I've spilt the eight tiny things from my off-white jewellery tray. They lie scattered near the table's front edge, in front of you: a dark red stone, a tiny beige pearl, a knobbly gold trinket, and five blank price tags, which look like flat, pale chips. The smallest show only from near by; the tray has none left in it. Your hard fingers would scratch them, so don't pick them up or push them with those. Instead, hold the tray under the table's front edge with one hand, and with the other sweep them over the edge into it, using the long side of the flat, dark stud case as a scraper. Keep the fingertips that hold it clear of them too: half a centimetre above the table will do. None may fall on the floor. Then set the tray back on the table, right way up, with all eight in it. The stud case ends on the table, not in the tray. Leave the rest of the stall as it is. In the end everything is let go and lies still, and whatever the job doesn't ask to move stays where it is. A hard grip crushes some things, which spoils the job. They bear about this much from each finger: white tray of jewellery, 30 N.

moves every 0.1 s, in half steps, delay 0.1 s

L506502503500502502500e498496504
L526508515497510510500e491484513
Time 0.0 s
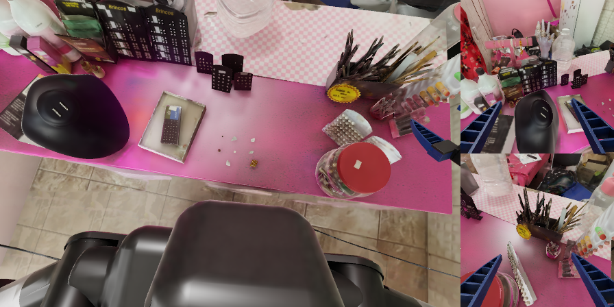C577 R608619294477560577596500529102e617616190 L400591290544526586589499454102e378627200

L552516533494522521500e483466528
L577528542491532531500e478450540
L595542546490540537500e477438551
L611558545486548544500e480426562
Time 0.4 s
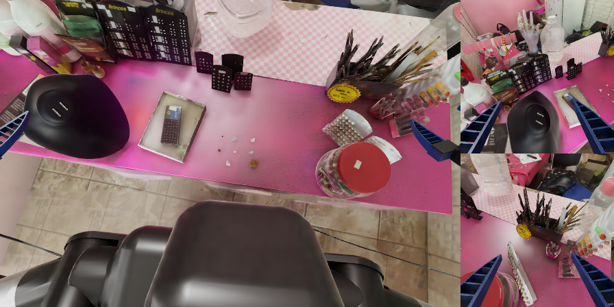C577 R608619294477560577596500529102e617616190 L412595296553538576579512439102e376620205

L619578538485552546500e485418572
L621594524483556548500e494414579
L613610508481558548500e505412584
L600620492479560548500e517412587
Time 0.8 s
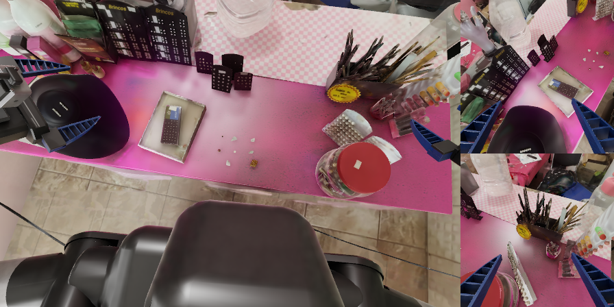C577 R608619294477560577596500529102e617616190 L439614303560567544537526411102e374602222

L582626477477558547500e527416586
L563624465478556542500e537422581
L544620455478552538500e542432574
L525610451477546535500e545442570
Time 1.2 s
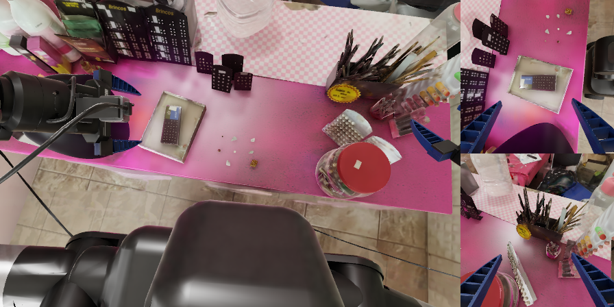C577 R608619294477560577596500529102e617616190 L453639297546588511490517402102e380586238

L509592453479540530500e544450558
L498570460484530524500e541460544
L497552468488522517500e531474531
L496530480493514511500e518484520
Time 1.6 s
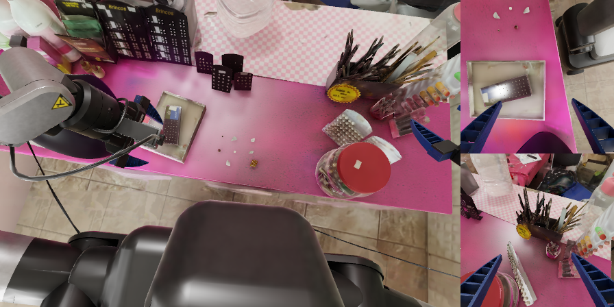C577 R608619294477560577596500529102e617616190 L454655288530595491466501406102e387578248

L499512490496506504500e509494507
L500502496
hold
hold
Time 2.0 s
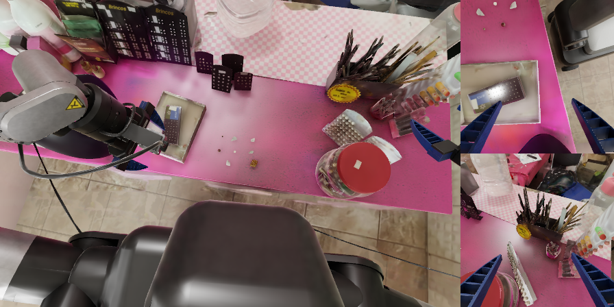C577 R608619294477560577596500529102e617616190 L453656287528595489464499407102e389577250

hold
L502512498500500500491
L502522498500500500491
L500528496500500500482
L500528496500500500482
L500528496498500500482
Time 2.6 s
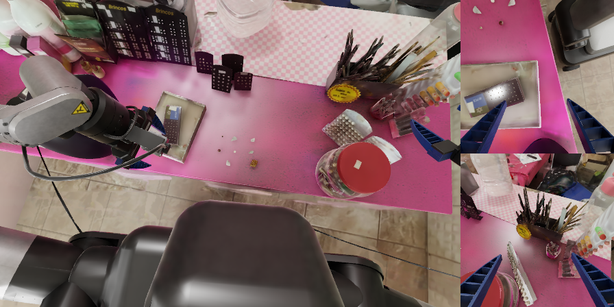C577 R608619294477560577596500529102e617616190 L454661287528595489463500407080e389577250

L500528496498500500482
L500528498500500502482
L500526498500500502482
L500526498500500500482
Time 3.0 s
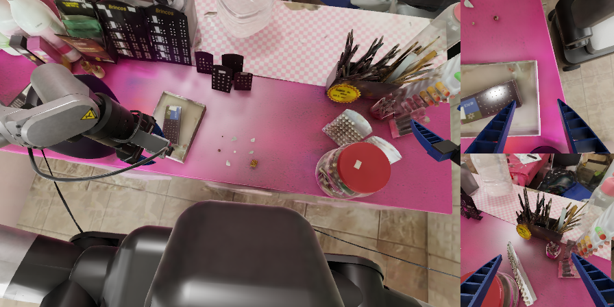C577 R608619294477560577596500529102e617616190 L454665287528595489464500407057e389577252

L500526498498500500482
L500524496498500500482
L498522498500500500482
L498520498500500500487
